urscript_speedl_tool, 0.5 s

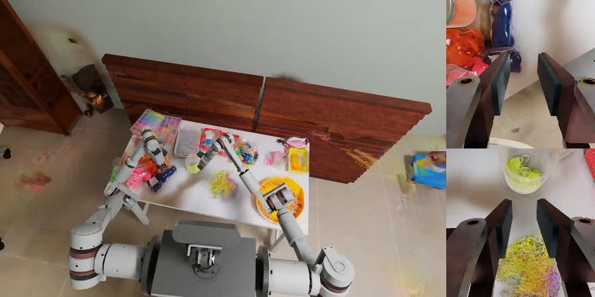R -81 1187 659, -24 94 24, 59 -6 81, 24. L -286 1135 606, 1 100 0, 70 0 -72, 27. Camera 1333, 2 84 54, 100 -3 0

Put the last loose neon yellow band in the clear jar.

speedl(in_tool([-0.295, -0.040, -0.018, 0.25, -0.33, -1.03]), a=5) # right
rq_move(174) # right
speedl(in_tool([0.000, 0.000, 0.000, 0.00, 0.00, 0.00]), a=5) # left
rq_move(165) # left
